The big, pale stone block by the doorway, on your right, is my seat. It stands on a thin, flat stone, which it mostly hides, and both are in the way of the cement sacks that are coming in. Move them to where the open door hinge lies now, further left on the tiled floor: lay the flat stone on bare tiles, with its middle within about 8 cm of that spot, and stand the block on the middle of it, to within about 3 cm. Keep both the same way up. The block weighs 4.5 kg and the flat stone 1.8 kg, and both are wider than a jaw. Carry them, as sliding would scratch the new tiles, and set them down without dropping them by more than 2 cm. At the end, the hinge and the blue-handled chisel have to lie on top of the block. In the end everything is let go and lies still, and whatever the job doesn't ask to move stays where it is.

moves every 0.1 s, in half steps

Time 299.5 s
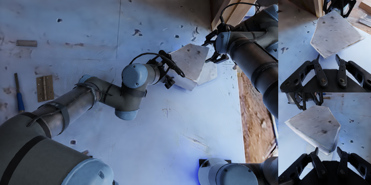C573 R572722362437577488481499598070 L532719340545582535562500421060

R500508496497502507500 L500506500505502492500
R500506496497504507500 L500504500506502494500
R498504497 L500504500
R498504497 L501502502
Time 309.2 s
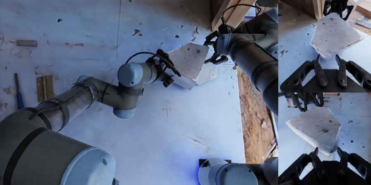C573 R571723362433573489484501599070 L532719342549579536559500419060

R491486501 L506478506
R491484501 L506476506
R491484501 L506478506
R489484502 L509480506
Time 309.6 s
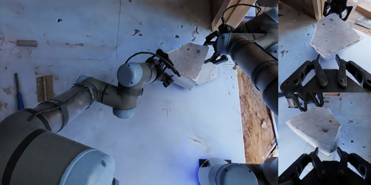C573 R571723362433573488484501599070 L532718342550579536559500419060

R488482500 L510478508
R488488500 L509488506
R487482499 L513488509
R487488499 L510490505
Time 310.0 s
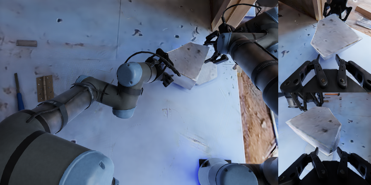C573 R572723362433573488484501599070 L532718342550579536559500419060

R486482497 L513488509
R500500500500500500500 L500500500500500500500
R500500500 L500500500
R510506505 L490500492
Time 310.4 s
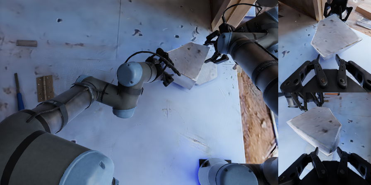C573 R572723363433574488484501599069 L532718342550579536559500419060

R508504505 L492498495
R507502503 L492498495
hold
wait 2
R508494502 L493492497
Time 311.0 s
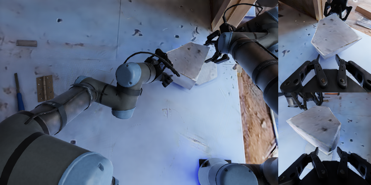C573 R573723363433574488484501599069 L531718342549579536559500419060

R515488505 L488486493
R543458511 L467454478
R565432513 L451428465
R582410516 L439406456
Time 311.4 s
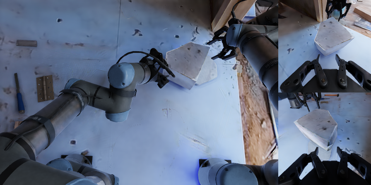C573 R581716365433574488484501599069 L525709337549579536559500419060

R581412515 L441410457
R550442511 L463442472
R522474505 L484474486
hold
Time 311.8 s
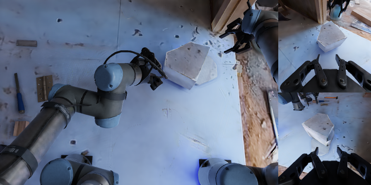C573 R589707366433574488484501599069 L519699333550579537559501419060

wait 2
R499500498 L500502500
R497502499 L501504502
L501504502
R497502499 L504504502
R497504499
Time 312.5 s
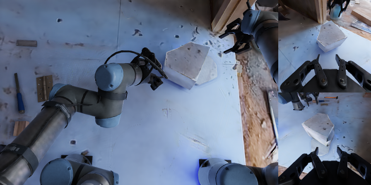C573 R589707366433574488484501599069 L519700333550579536559500419060

R497504499 L503502501
R496502500 L501500502
R497504499 L502502503
R497504499 L502504503
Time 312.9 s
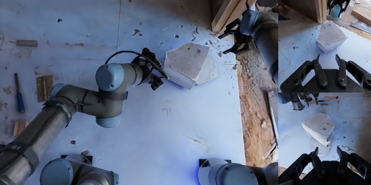C573 R588707366433574488484501599069 L519701333549579536559500419060

hold
R497504499
R497504499 L501500502
R496504500 L502502503
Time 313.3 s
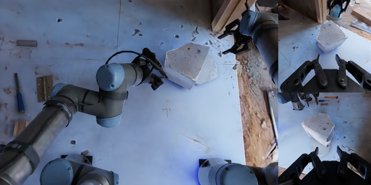C573 R588708366433574489484501599069 L520701334549579536559500419060

R500500500 L500500500
L500500500
hold
hold
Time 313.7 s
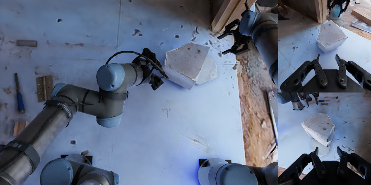C573 R588708366433574488484501599069 L520701334550579536559500419060

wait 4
R497504499 L501504502
R494508499 L505508504
R492510498 L508512505
R489512498 L508514505
R489512498499500503500 L508512505501500497500
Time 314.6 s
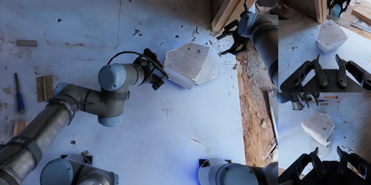C573 R587709366433574489484501599069 L521703334550579536559501419060

R489512498 L509512506
R491512497 L509512503
R491512497 L508514505
R492508498 L505508504
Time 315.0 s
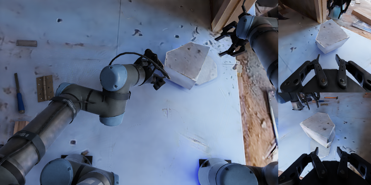C573 R585710365432573489484500599069 L522705335550578537559500419060

R492508498 L506508506
R493508497 L506508506
R493510497 L508510505502500499500
R494508499499500503500 L507508503
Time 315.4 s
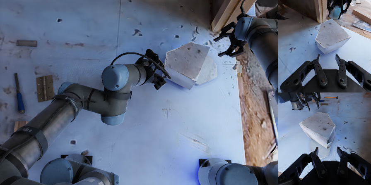C573 R584711365432573489484500599069 L523707336551578537559500419060

R493508500 L507508503
R493508497 L505508504
R496508498 L505506504
R493506497 L505506504
